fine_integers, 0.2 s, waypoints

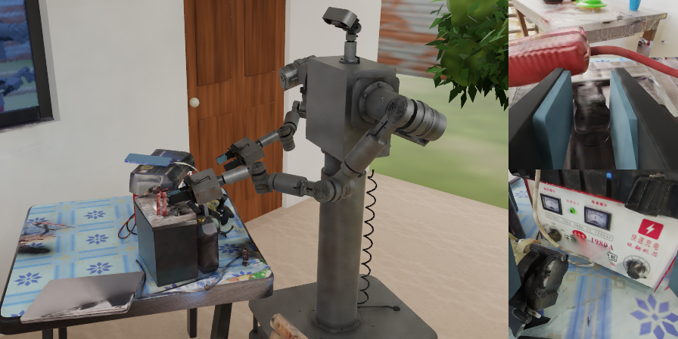R 321 -388 195, 93 5 -38, 5 -100 0, 82. L 613 22 254, 95 -12 -28, -12 -99 0, 19. Camera 943 1678 956, -32 -88 -34, -94 34 0
32109,-38783,19517,-25820,-710,-17379,8191,61266,2151,25366,24474,-1480,18376,1866

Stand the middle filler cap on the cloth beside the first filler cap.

32083,-38773,19493,-25945,-821,-17259,8200,61295,2129,26732,24405,-1576,18365,1064
